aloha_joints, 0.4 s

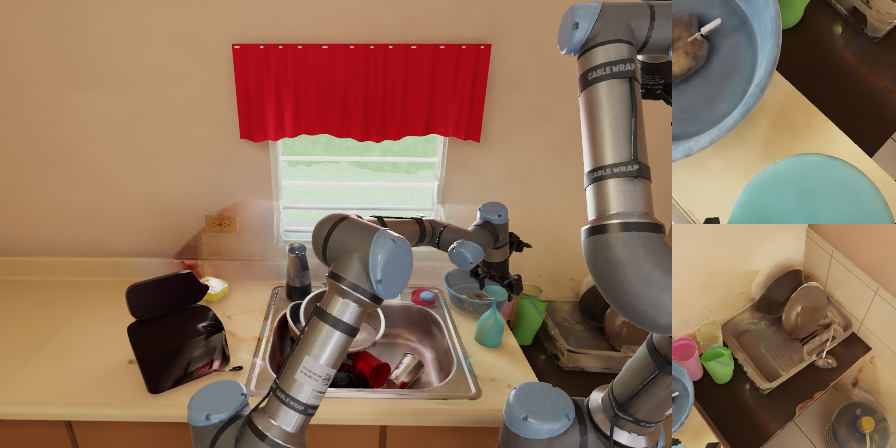R joints -95 -71 -57 -113 71 30, 289 -558 712, 43 -37 -82, -65 -76 0, 87. L joints -136 -131 -65 -55 90 -2, 485 -389 164, 24 -24 -94, -71 -71 0, 87. Camera -640 66 875, 92 2 -40, 2 -100 0
[-2.379, -2.284, -1.137, -0.951, 1.579, -0.031, 0.99, -1.661, -1.235, -0.990, -1.972, 1.236, 0.517, 1.00]

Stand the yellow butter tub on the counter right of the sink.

[-2.366, -2.189, -1.122, -1.062, 1.577, -0.022, 1.00, -1.661, -1.235, -0.990, -1.972, 1.236, 0.517, 1.00]
